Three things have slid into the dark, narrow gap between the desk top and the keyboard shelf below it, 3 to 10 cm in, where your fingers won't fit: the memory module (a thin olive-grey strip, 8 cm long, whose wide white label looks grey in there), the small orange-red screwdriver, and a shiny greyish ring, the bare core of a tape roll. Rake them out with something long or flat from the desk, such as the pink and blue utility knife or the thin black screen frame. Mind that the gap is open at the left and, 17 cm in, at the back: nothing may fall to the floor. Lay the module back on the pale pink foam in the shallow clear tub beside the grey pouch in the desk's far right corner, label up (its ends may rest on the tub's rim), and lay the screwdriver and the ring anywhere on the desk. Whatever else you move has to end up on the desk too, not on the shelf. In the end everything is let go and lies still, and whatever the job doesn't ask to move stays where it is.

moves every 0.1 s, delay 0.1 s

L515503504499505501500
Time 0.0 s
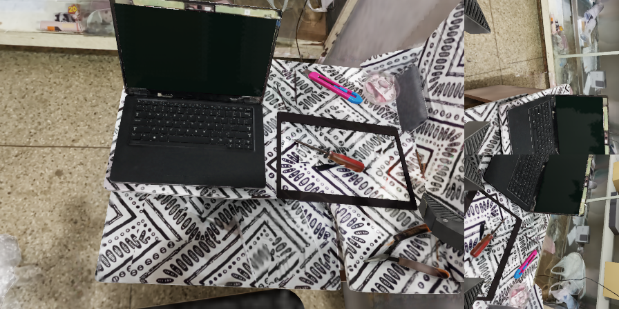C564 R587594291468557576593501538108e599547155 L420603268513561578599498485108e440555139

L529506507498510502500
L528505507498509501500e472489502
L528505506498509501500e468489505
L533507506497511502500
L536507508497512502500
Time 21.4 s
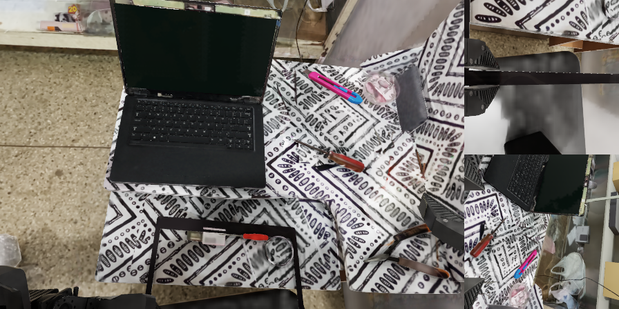C564 R587594291468557576593501538108e599547155 L485667237547588491498491400021e392562208

L503470510503500499490
L503454506503500499490
L503446505
L515447515
L524452524502501498490
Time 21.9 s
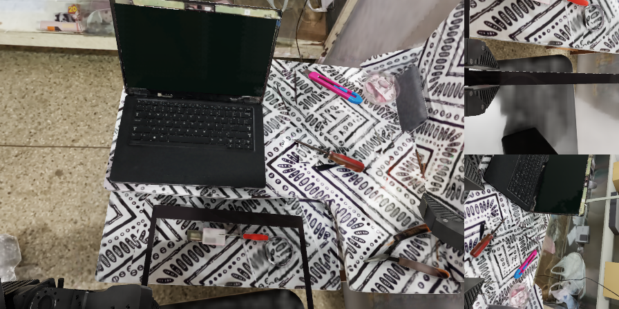C564 R587594291468557576593501538108e599547155 L485649239546588491499491400021e389558209

L530470530503501498490
L530488532503501499490e523531518
L530496529e526531519
L520497521
L518497522
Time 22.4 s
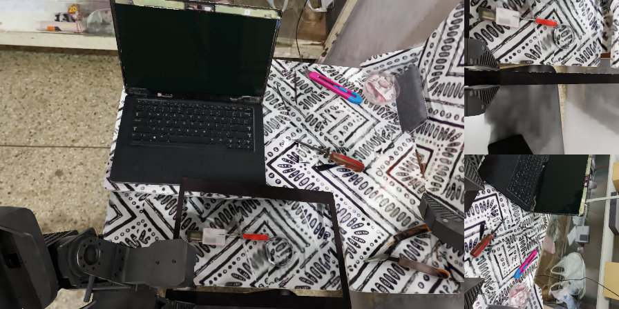C564 R587594291468557576593501538108e599547155 L498640250547588491497491400021e397568218

L523498525
L529497529
L519498521
L519498522
L524498526
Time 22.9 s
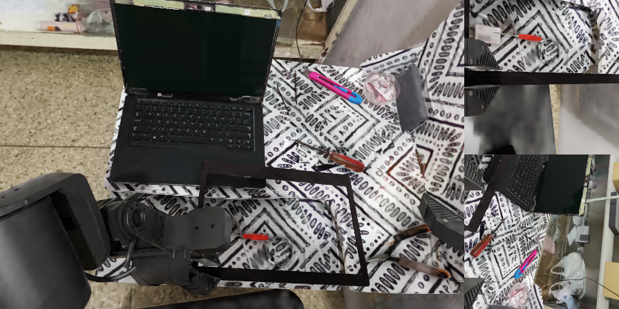C564 R587594291468557576593501538108e599547155 L508640260547588491497491400021e407574228

L528497529502501499490
L518498521
L518498521
L524497525
L528496529
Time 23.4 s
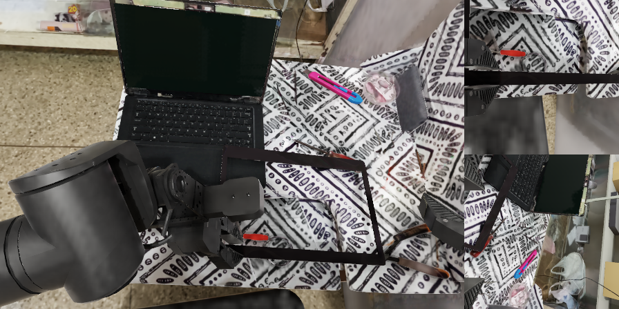C564 R587594291468557576593501538108e599547155 L520640270548587491497492400021e418577238

L518498521
L518498521
L524498525501501500490
L529496529
L519497521
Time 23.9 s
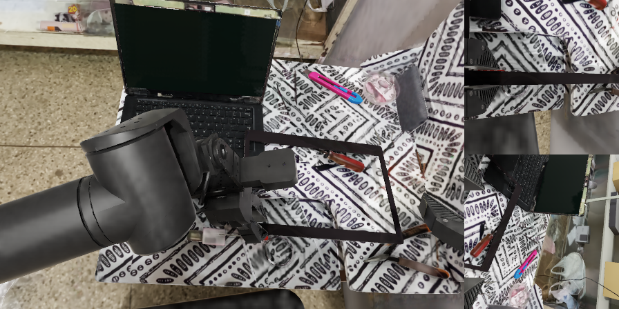C564 R587594291468557576593501538108e599547155 L531640281547588490496491400021e431578247

L519497521
L524498525
L528496529
L518497521
L518499520
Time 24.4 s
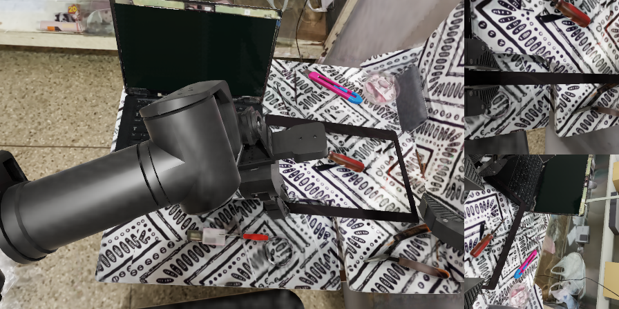C564 R587594291468557576593501538108e599547155 L542640292547588491496492400021e443576255

L523502524501501500490
L526501525
L514500518
L505507509
L503513505
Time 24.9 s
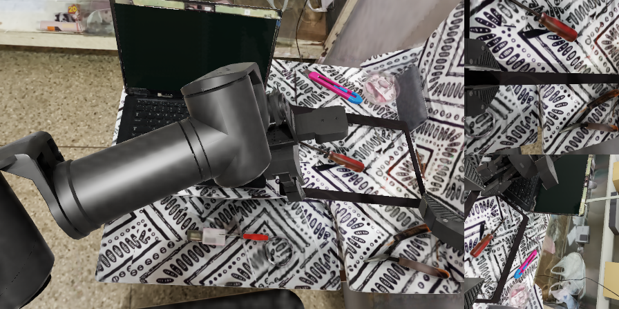C564 R587594291468557576593501538108e599547155 L551642300547588490495492400021e454573259

L504514504
L504511504
L503508504
L503506503e500496504
L503504502e499495505
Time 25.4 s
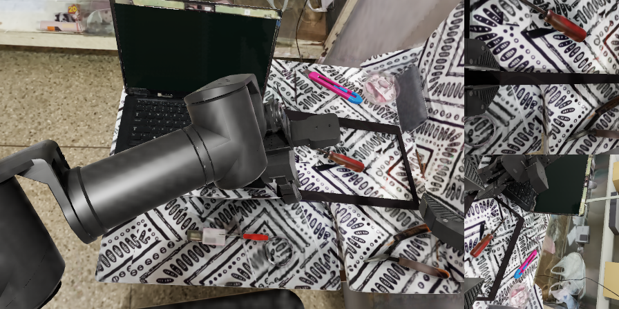C564 R587594291468557576593501538108e599547155 L551649301547588490495491400021e457573258

L501502504
L501502504
L502502503
L503502503
L503502502
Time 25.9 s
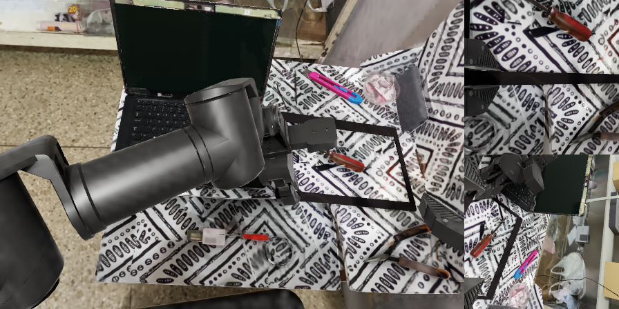C564 R587594291468557576593501538108e599547155 L551651301547588490495492400021e457573259

L502500502
L502499502
L502499502
L502500502
L502500502
L501499502
hold
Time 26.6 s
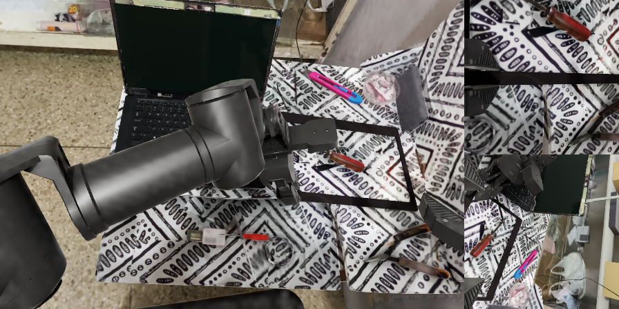C564 R587594291468557576593501538108e599547155 L552652301547588491495492400021e457573259

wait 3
L501500500500500500516
L501500500500500500516
L500500500500500500513
L500499500500500500506
hold
hold
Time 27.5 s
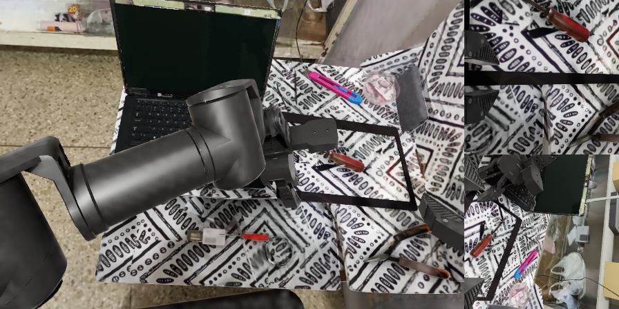C564 R587594291468557576593501538108e599547155 L552652301547588491495493400035e456573259

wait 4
L494485495500500499500
L489470489500499497500
L483478483502499494500
L479493477503498493500
L474503472501498493500
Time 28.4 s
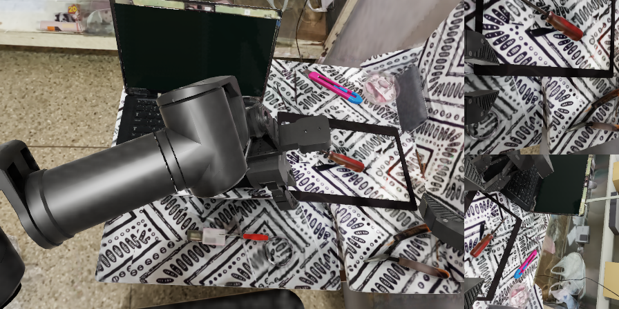C564 R587594291468557576593501538108e599547155 L545644297551586494497495400035e445575256

L486500480501499494500
L485501482501498494500
L482501479502498493500
L477506478501498494500
L485503481501498494500
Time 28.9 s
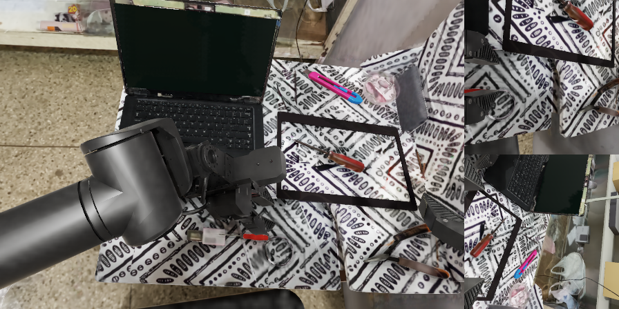C564 R587594291468557576593501538108e599547155 L534646287560580499500499400035e428580242

L492508488501499497500
L498512492
L500513496
L499512496
L500509497
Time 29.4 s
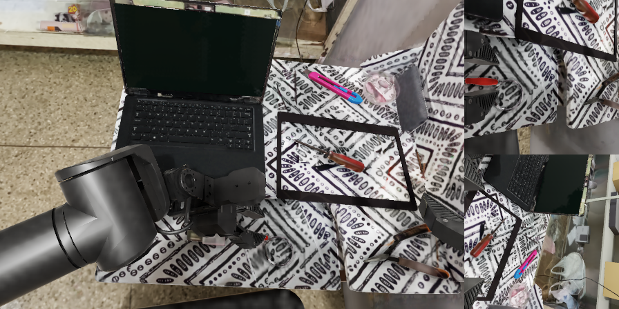C564 R587594291468557576593501538108e599547155 L531650282563577501501500400035e422581235

L500507497
L500506498500499499500
L500506498
L499506498
L500505499
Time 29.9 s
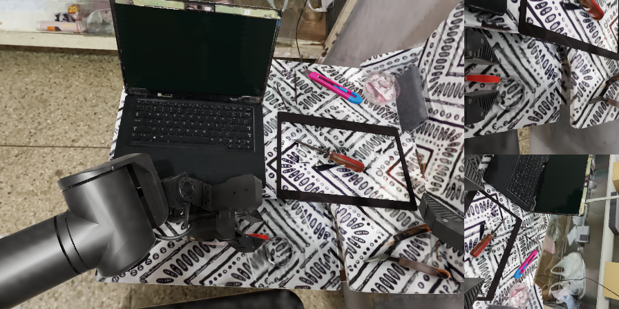C564 R587594291468557576593501538108e599547155 L531653281564577501502500400035e423582234

L500505499
L500503499
hold
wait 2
L504510499500502500500
L506517499
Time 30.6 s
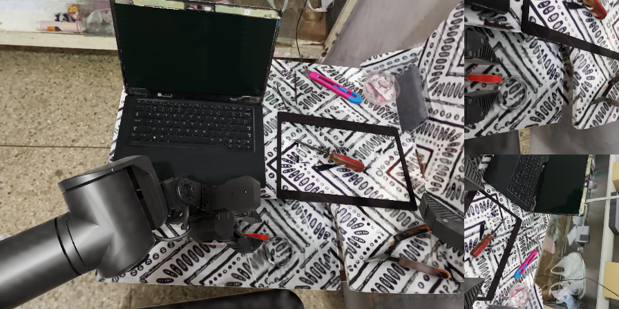C564 R587594291468557576593501538108e599547155 L531655281564577501501500400035e423582234

L505518498500502500500
L504514499
L503512499499501500500
L502510500
L500508500
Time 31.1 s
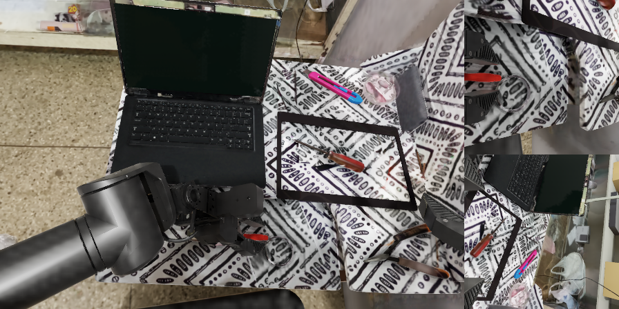C564 R587594291468557576593501538108e599547155 L534662280565576499499500400035e427584235

L500506500
L501505500
L501505499
L500506499
L500506499
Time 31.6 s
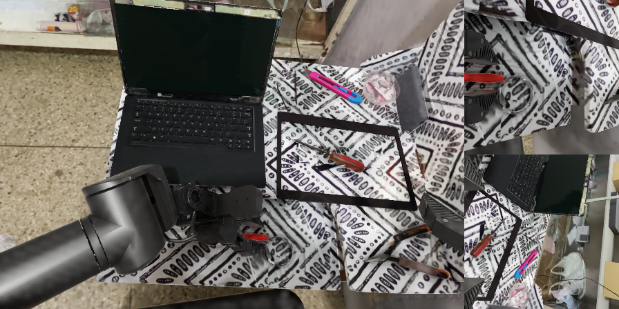C564 R587594291468557576593501538108e599547155 L534665280564576499499500400035e429584235

L500503500
hold
L501500500500501500464
L501500500500501500464
L500500500500500500475
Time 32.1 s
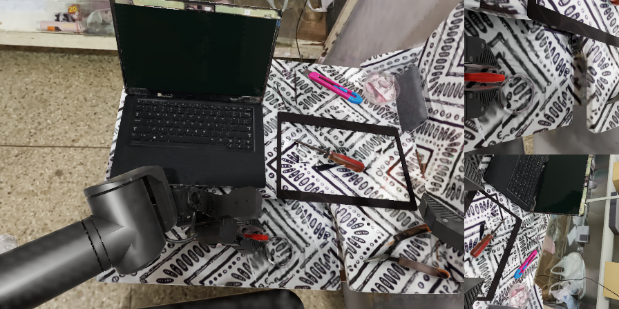C564 R587594291468557576593501538108e599547155 L534666280565576499498500400018e429585235

L499501499500500500489
L500500500500500500489
L500500500500500500489
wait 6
L500482500
L500465500
L507449507501499499490
L511445512501497499490
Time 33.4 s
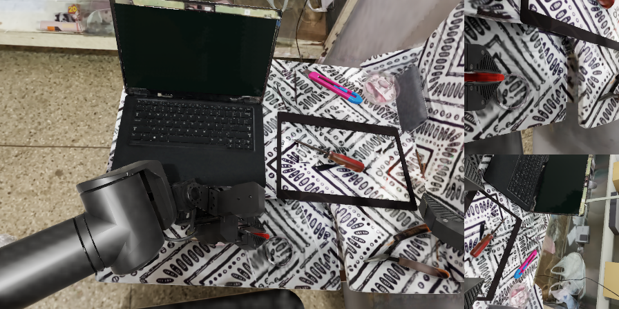C564 R587594291468557576593501538108e599547155 L534658280564577498499499400011e427584235

L518458519501494498490
L523474524501492498490
L524481524500491499490
L515487516500494499490e517505502
L515491518501494499490e519505501
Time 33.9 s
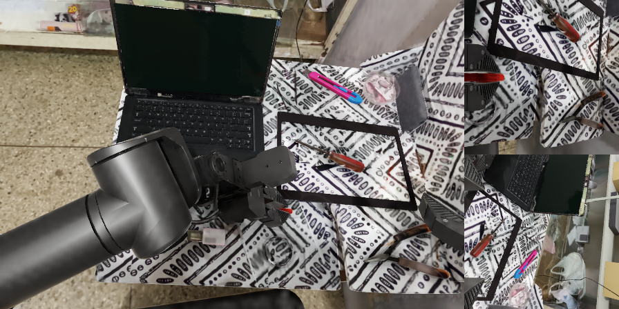C564 R587594291468557576593501538108e599547155 L543642290564576507511500401011e433584239

L520494522500491499490
L526491526500490498490
L515495517500493499490
L515500517500493500490
L520503524500490500490
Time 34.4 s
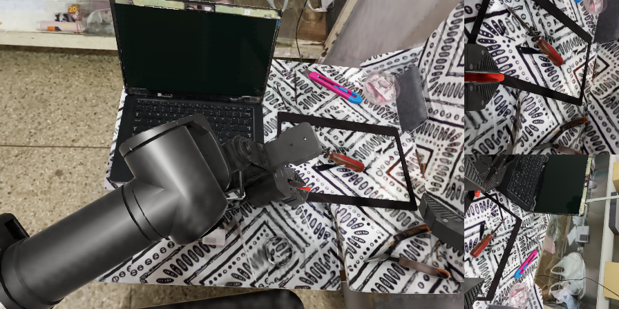C564 R587594291468557576593501538108e599547155 L552639300564575516525500403011e444586241

L525501526500489499490
L514503517499493499490e517497507
L514505517499493499490e516495509
L517505525501491500490
L522503520500491499490
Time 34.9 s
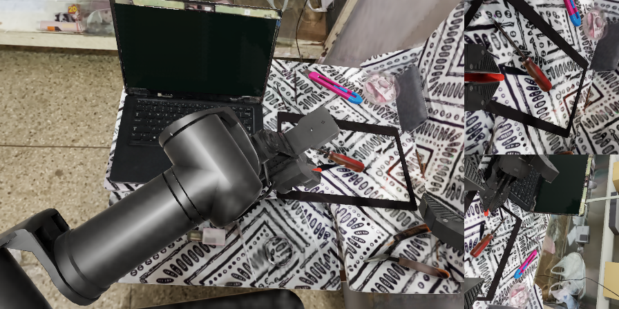C564 R587594291468557576593501538108e599547155 L561641311561575527540500408011e455585244

L513503514500494500490
L505508511501497501490
L505511509
L504513506500499501490
L501507505
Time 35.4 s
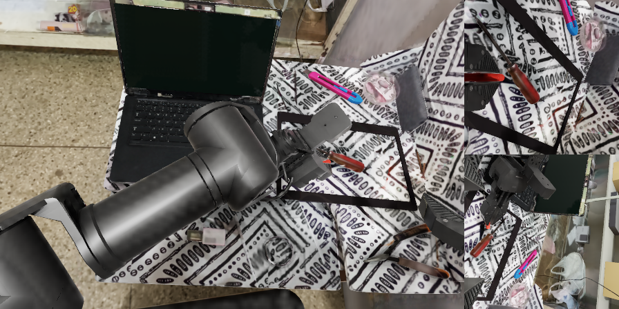C564 R587594291468557576593501538108e599547155 L567645317559574531548499412011e460580250

L499506503
L500506501
L500507501
L501505501
L500504501
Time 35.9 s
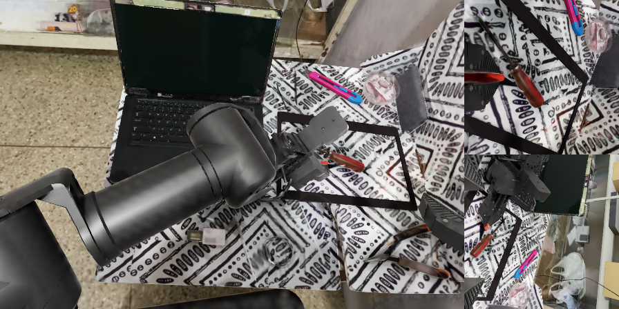C564 R587594291468557576593501538108e599547155 L567649318559575532548500412011e460578254

L500504501
L501504501
L501504501
L500502501
hold
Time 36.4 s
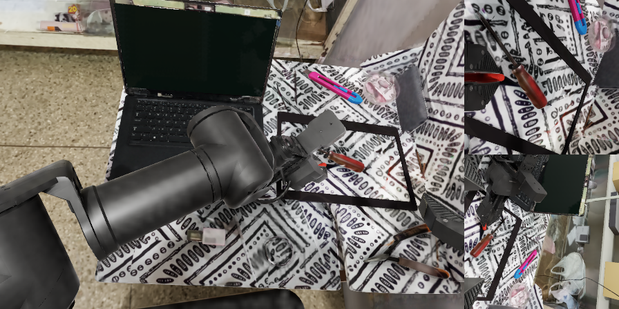C564 R587594291468557576593501538108e599547155 L567651318559575532548500412011e460576255

hold
hold
L500499501500500500515
L500499501500500500515
L500500500500500500513
L500500500500500500506
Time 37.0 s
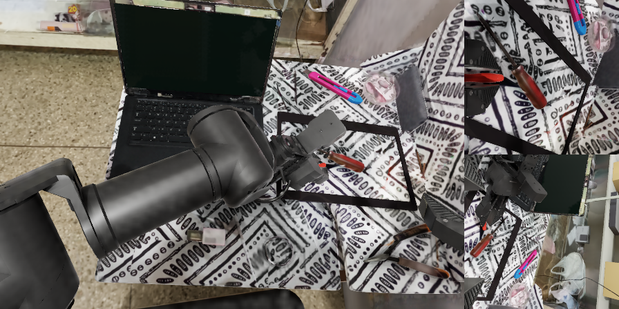C564 R587594291468557576593501538108e599547155 L567651318559574532548500412022e460576255

hold
hold
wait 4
L496486498
L492472496
Re515485500 L494469499
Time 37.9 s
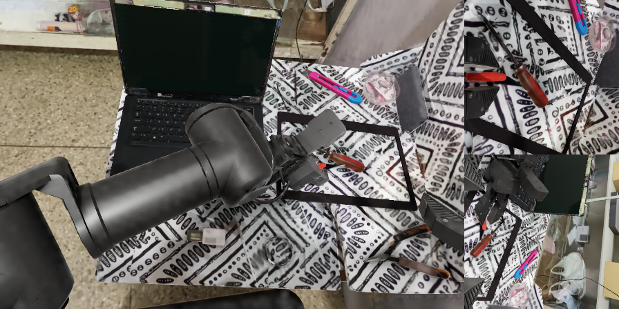C564 R587594291468557576593501538108e599546155 L566648317558575532548500412025e457576255

Re520479501 L486476496
R500503497 L474483492
L468485491500501500500
Re519480503 L482488493e478495501
Re524475504 L481492494500502500500e478495500
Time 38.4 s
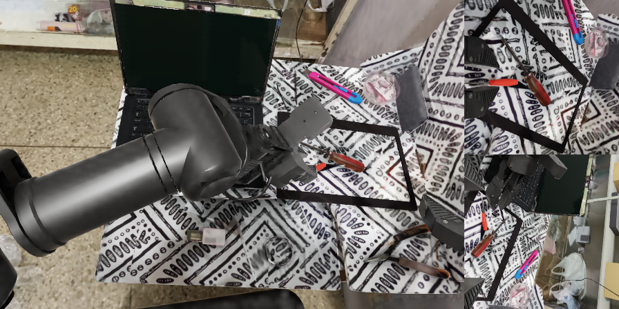C564 R587594291468556576593501538108e603542155 L555638314558575531548500412025e444576255

R499503498 L472494492
L465496491500502501500
Re517481505 L478496492
Re520477506 L478495492500502501500
R500503498 L472494490
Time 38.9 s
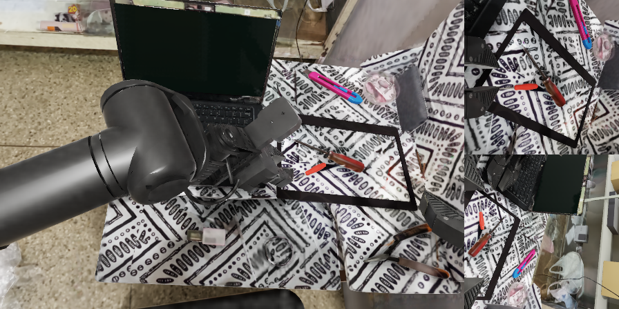C564 R587594291468556576593501538108e610535157 L542636310558576529545500411025e431573253

L465495492500502501500
L477496493
R492507498499500500500e516486508 L478495493
R484516495497500499500e519489510 L473494490500502500500
R478521492495499499500 L466496490499502501500
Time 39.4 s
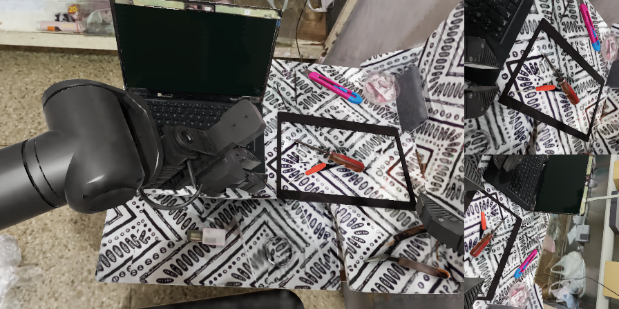C564 R586596290469558576593500537108e614532159 L527635306558577528543500410025e418570248

R483513495497499499500 L478495493e483497487
R481514496497499499500 L477495493500502500500e483497485
R477521494496500499500 L472495490
R471523493495499499500 L465496492500501501500
R478516495496499500500e516507516 L478496493
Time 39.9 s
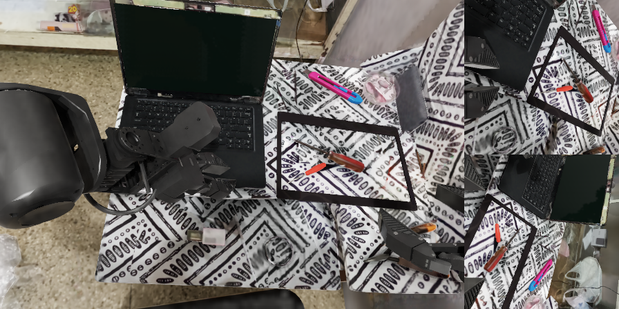C564 R576607287472565571593500538108e619535163 L511633301558578525540500408025e406565240

R478515497497499500500e516509518 L477496494501502501500
R476522494496499498500 L471494491
R471524492495499498500 L465496491500502501500
R479516495497499500500 L478497492
R479516496497499500500 L477497493
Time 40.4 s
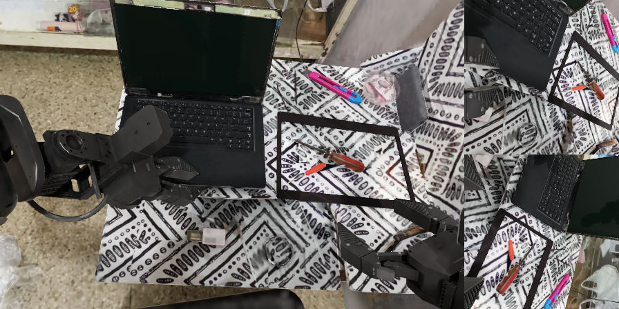C564 R565617284473571565592500538108e623543172 L497631298557578524538500407025e395558233

R479523493495500498500 L472495490500502500500
R473525493495499499500e501527522 L464497490499502502500
R480517495e502518517 L477498492e490492484
R482518493497499499490 L477497493e491492483
R482525491495500497490 L472496490500502500500
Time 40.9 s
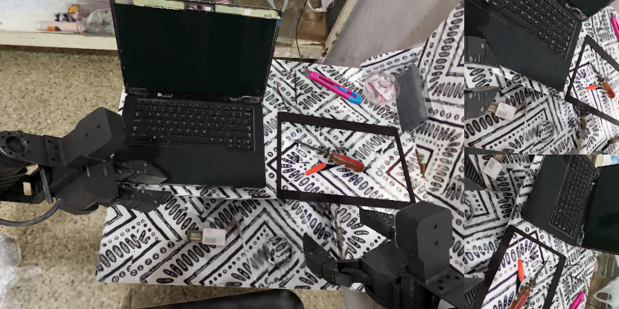C564 R555628280474576560592500539107e623554179 L483629293557579522535500407025e388550224

R478527490495500498492 L464497491
R484518494 L476498494500501501500
R486520492496499499463 L475498493499501501500
R486527489495499498463 L471495491500502500500
R482529488495499498470 L463498492500502502500
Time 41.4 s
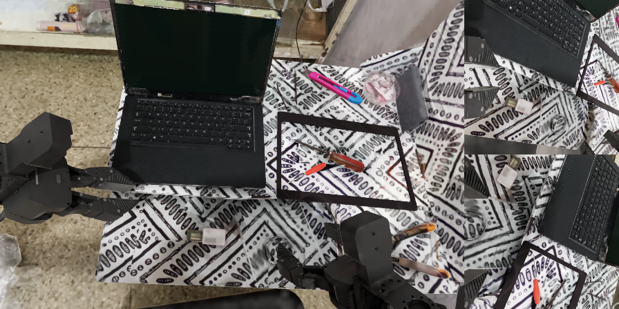C564 R547640276477581554592500540084e617564183 L469627289558579520533500405025e383542216

R488521490496499498487 L475499493
R490518492497499499469 L475498493
R492522491497500498471 L470497490499502501500
R491524488496500498479 L463499490
R493517491497499499493 L476499494
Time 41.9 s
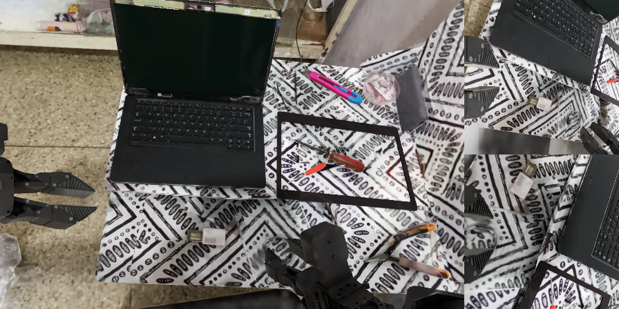C564 R540651271478585547591500542039e612571186 L453625285557580518530500405025e380533209

R498507496 L474500492500501501500
R501502499 L471497490500502501500
R502501499 L466499491499501502500
R502501498 L475499493
R502501498 L479500493499501501500
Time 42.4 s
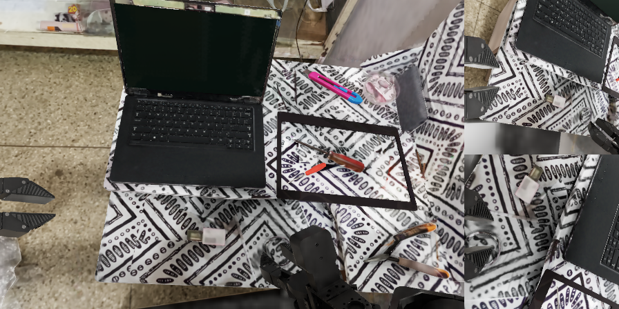C564 R539654270478586546590500543035e610573187 L439624281556581517528500404025e379526204

R502501498 L483500494
R502501498 L486500495
R501501499 L489500496
L491500496500501500500
L493500497
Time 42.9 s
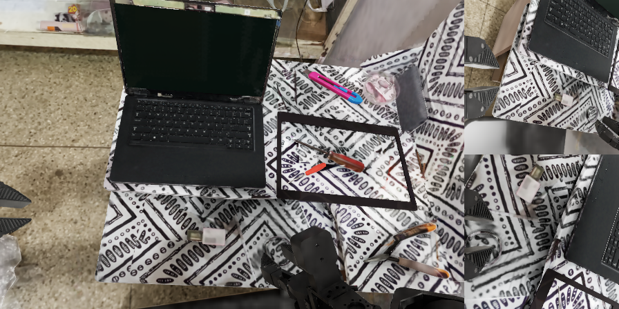C564 R539654269479586546591500543035e610572187 L432623279556581516527500404025e379523202

L494501497
L495500497
L494500496499501501500
L494500497
L495500498
